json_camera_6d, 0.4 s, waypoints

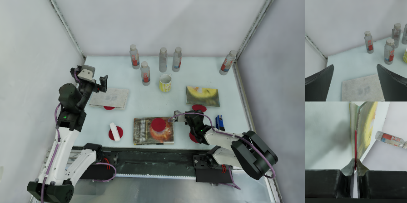R 270 59 983, 11 -47 88, 3 -88 -48, 4. L -257 -127 762, 23 -86 45, 95 29 7, 87. Camera 950, -3 -50 -86
{"right": {"position": [0.270, 0.059, 0.983], "rotation": [-0.994, -0.079, 0.080, 0.032, -0.879, -0.476], "gripper": 0.004}, "left": {"position": [-0.257, -0.127, 0.762], "rotation": [0.190, -0.413, -0.891, 0.954, 0.291, 0.069], "gripper": 0.087}}

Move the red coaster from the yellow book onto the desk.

{"right": {"position": [0.274, 0.066, 0.974], "rotation": [-0.990, -0.101, 0.097, 0.039, -0.864, -0.502], "gripper": 0.000}, "left": {"position": [-0.257, -0.127, 0.762], "rotation": [0.190, -0.412, -0.891, 0.954, 0.291, 0.069], "gripper": 0.087}}
